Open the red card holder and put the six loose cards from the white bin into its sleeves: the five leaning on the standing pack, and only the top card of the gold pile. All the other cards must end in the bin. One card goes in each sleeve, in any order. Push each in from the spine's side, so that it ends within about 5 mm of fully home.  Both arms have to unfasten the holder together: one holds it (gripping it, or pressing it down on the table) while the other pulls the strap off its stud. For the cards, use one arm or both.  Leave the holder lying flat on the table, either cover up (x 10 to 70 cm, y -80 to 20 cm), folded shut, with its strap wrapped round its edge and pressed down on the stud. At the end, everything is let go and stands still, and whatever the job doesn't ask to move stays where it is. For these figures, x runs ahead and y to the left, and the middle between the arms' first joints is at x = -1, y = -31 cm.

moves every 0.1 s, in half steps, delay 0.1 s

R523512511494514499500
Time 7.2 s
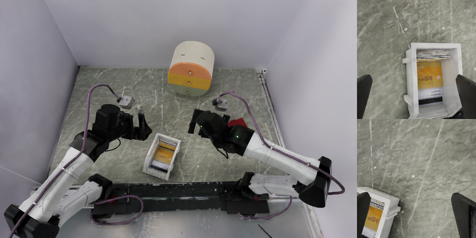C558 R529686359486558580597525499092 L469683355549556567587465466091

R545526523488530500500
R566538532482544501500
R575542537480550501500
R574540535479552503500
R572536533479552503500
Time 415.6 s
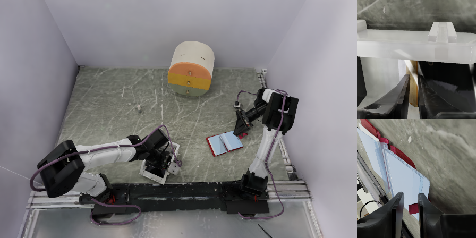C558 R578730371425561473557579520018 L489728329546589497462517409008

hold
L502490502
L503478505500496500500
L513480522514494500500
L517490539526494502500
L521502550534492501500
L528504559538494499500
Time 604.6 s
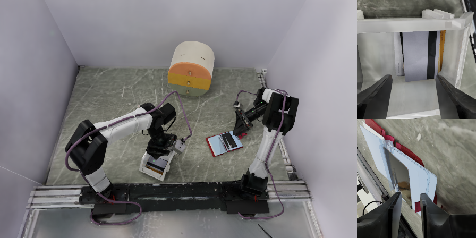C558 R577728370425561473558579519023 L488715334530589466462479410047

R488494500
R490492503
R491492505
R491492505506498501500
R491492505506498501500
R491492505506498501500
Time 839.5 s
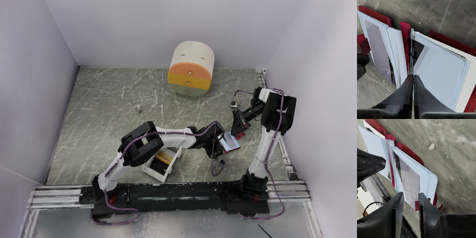C558 R574728370426561472557579521018 L559731356564577504427563473000

R490504497
R490506497
R488508496
R492508499
R494508499
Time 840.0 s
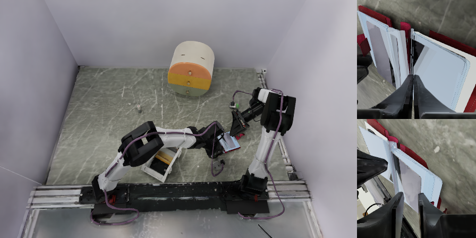C558 R572728369426561472557579521018 L559731356564577504427563473000

R498506502
R498504500
R498504500
R498504498
hold
hold
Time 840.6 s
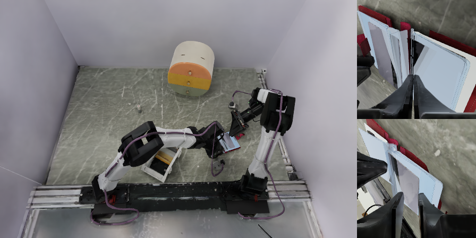C558 R572728369426561472557579521018 L559731356564576504427563473000

hold
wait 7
R500504500
R498504500
R496504497
R494504497
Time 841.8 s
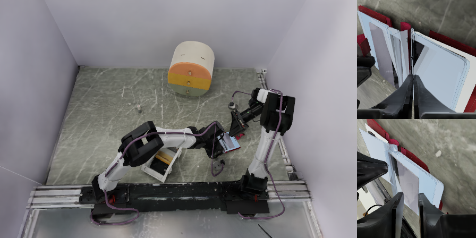C558 R571728369426561472557579521018 L559731356564576504427563473000

R496504499 L498492500497500504500
R498504500 L498480500497500508500
R500504502 L506474499494500515500
R502504502 L510470497491500521500
R502504502 L515466496491500521500
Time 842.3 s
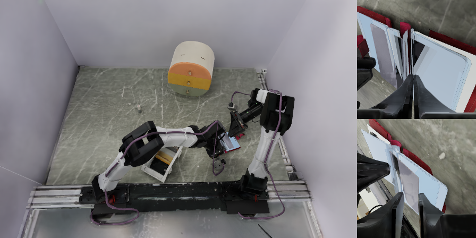C558 R571728368425560471557580520018 L559731356561579502424559471000

R502504502 L510468499496500514500
R502504502 L514468498497500510500
R502504502 L518468499499500510500
R502504502 L526466500499500510500
R502504502 L529468498498500512500
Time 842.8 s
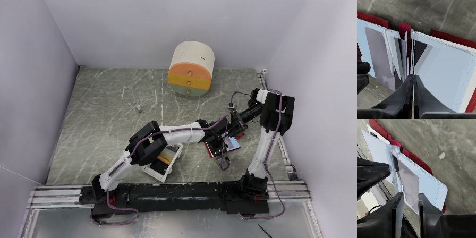C558 R571728368425560472557580520018 L560731356549587496417545467000

R502504502 L529468498501500508500
R502502502 L523466497
R502502502 L518466499
R502502502 L518466499507500495500
L522464501507500493500
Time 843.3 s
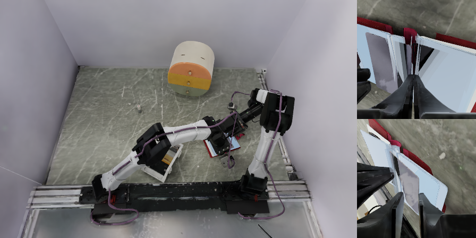C558 R571728368426561472557580520018 L561731356544590494415539466000

L522464501507500493500
L522464501507500491500
L520464501507502491500
L520466503507502491500
L518468505505502491500
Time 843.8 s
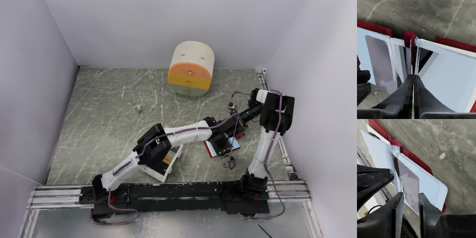C558 R571728368426561472557579520018 L561731355542591495414538466000

L515468508505500491500
L516468514506500489500
L516470518506500489500
L514470518506500489500
L516470514505500491500
L515472510505500491500
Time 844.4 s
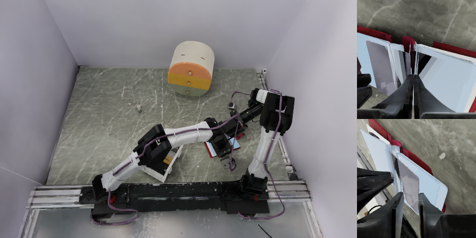C558 R571728368426561472557579520018 L561731353542591494414538467000

L515474510505500491500
L507484507503500494500
L501488504
L500490502
L498490502
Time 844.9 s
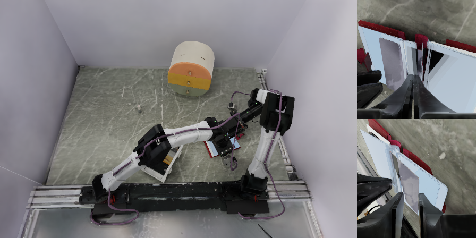C558 R571728368426561472557579520018 L564729354545589496415541467000

L498492502
L498492502
L498496502
L496502501
L496506499
L496506499
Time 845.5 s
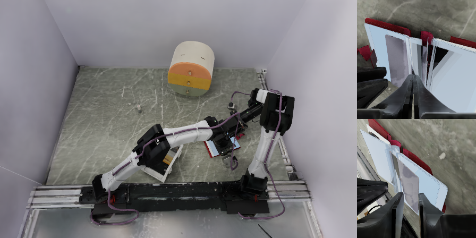C558 R571728368426561472557579520018 L564727355546589496415542467000

L496506499
L496506501
L496506501
L496506499
L496506497
L498506498
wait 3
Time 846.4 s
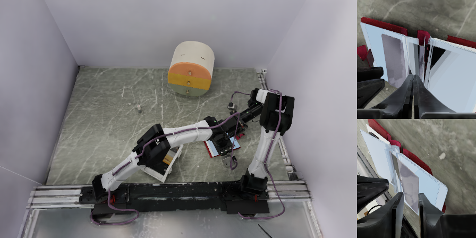C558 R571728368426561471557579521018 L563728355545589496415542467000

L504508501
L506514501
L508518501
L506524501
L506528501
L500532498
L495536495
L495534495
L500518498
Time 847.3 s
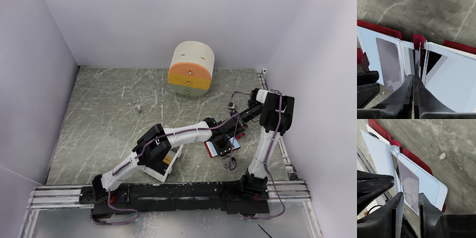C558 R571728368426561471557579521018 L563731355545589496415541467000

L502510500
L500512498
L498512498
L498510498
L498510498
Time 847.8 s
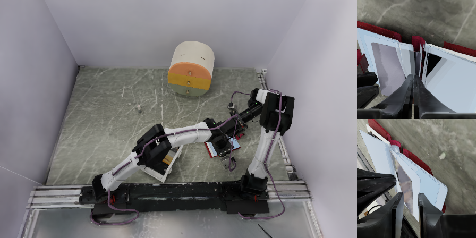C558 R571728368426561471557579521018 L563731355546589496416543467000

L498510498
L498510498
L498510498
L498510498
L498510498
L498510498
R492498497 L498510498
R485494494 L498510498
R477492491 L498508500
R472488486 L498508498
R470486484498500502505 L498508498
R472484482496502501505 L498508498
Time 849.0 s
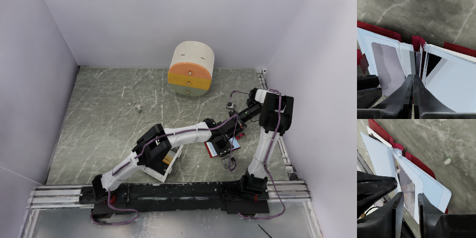C558 R569728368427563472558578525019 L563731355546589496416543467000

R476484482493504503500 L498508500
R480484483492506503500 L498508498
R480484483492506503500 L496494497
R481482481489506505500 L494482497
R481482481489506505500 L489466494500500502514
